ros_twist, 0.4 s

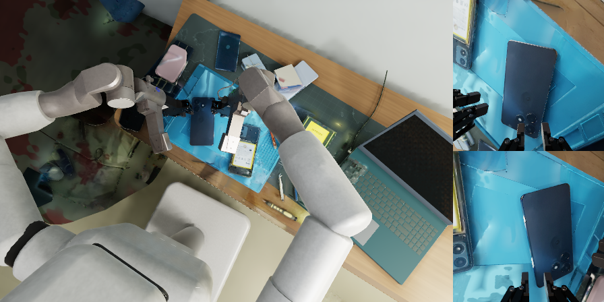R 465 70 57, -7 38 -92, -23 89 38, 19. L 418 158 67, 24 -36 -90, -52 74 -43, 21. Camera 220 -79 892, 17 8 -98, 44 -90 0

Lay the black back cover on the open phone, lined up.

right_twist: {linear: {x: 0.000, y: 0.004, z: -0.005}, angular: {x: 0.01, y: 0.03, z: -0.02}}
right_gripper: {position: 0.019}
left_twist: {linear: {x: -0.003, y: -0.002, z: -0.012}, angular: {x: 0.01, y: 0.01, z: -0.11}}
left_gripper: {position: 0.020}
